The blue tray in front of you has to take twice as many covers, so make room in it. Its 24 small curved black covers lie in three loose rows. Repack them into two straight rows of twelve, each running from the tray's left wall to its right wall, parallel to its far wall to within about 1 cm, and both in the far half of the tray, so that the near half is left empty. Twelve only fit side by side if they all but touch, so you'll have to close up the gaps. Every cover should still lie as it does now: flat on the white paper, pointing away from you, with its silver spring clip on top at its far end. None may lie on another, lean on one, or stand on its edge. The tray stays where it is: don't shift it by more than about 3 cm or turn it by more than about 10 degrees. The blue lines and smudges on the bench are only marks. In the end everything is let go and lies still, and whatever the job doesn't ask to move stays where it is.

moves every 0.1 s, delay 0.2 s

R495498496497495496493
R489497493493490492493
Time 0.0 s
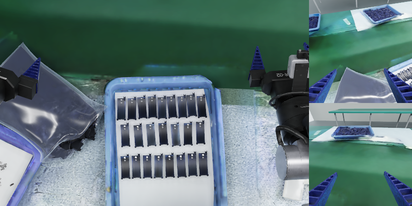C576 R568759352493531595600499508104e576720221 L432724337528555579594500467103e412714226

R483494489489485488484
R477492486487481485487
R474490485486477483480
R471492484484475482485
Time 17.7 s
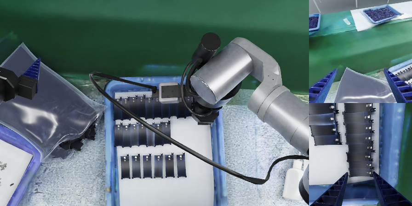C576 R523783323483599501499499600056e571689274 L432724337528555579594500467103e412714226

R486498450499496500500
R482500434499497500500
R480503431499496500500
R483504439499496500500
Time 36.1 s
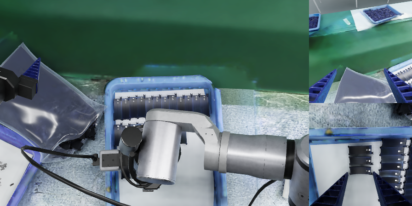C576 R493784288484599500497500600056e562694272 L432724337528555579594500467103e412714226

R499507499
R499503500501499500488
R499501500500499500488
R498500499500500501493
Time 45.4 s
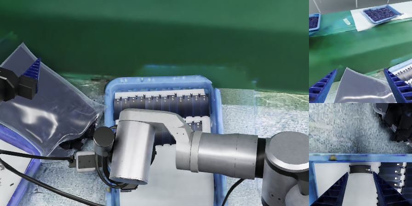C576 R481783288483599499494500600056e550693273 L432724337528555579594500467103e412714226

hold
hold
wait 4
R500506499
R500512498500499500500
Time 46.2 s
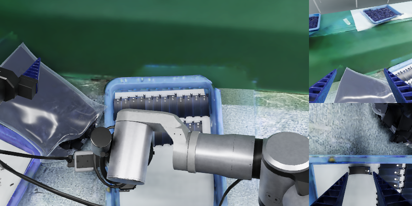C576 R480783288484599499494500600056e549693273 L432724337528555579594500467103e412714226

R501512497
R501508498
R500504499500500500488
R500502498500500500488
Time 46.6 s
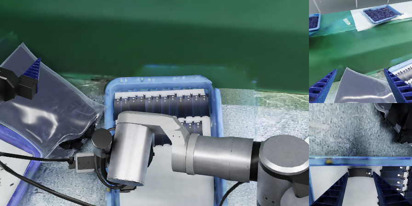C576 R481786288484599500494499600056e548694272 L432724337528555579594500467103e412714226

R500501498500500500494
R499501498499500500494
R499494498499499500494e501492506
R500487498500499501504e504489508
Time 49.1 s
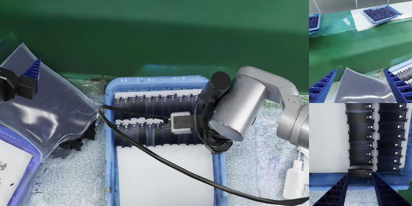C576 R529783307484599500496500600051e585686272 L432724337528555579594500467103e412714226

R500507500
R499504500
R498502500
R498501500500499500514
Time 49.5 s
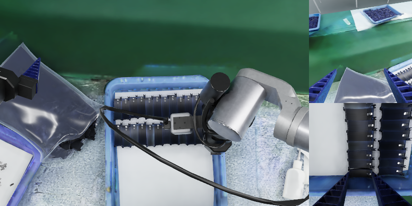C576 R529786307484599499497500600051e583687271 L432724337528555579594500467103e412714226

R499501500500499500505
R500493500
R500486501
R499475495
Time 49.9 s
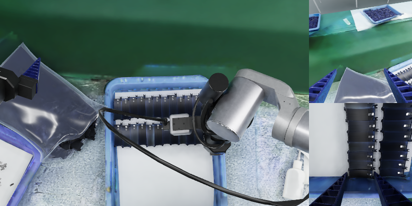C576 R529786307484599499496500600056e584686271 L432724337528555579594500467103e412714226

R498468487
R498470469
R497475454
R498483444
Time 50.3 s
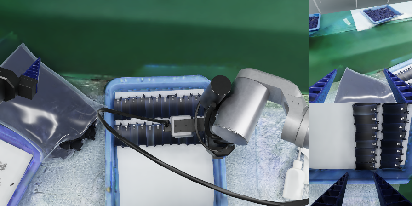C576 R529775301484599500497500600056e590683270 L432724337528555579594500467103e412714226

R498487444500499501500e519505483
R499492459e512507487
R497495474
R500497490
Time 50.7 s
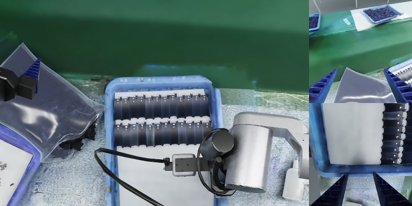C576 R528769280484599500497500600056e597682266 L432724337528555579594500467103e412714226

R500499496
hold
hold
hold
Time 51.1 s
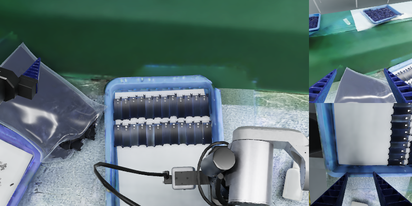C576 R528769278483599500496500600056e598682265 L432724337528555579594500467103e412714226

hold
hold
hold
hold
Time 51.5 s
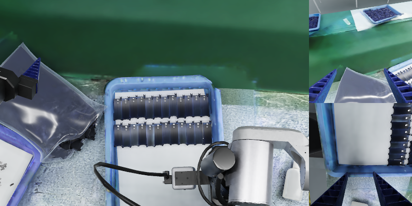C576 R528769278484599500496500600056e598682265 L432724337528555579594500467103e412714226

hold
hold
hold
hold
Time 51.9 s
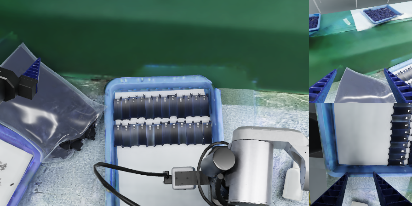C576 R528769278483599500496500600056e598682265 L432724337528555579594500467103e412714226

hold
hold
hold
hold
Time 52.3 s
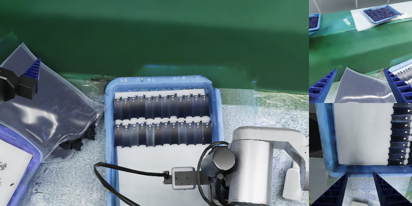C576 R528769278483599500496500600056e598682265 L432724337528555579594500467103e412714226

done
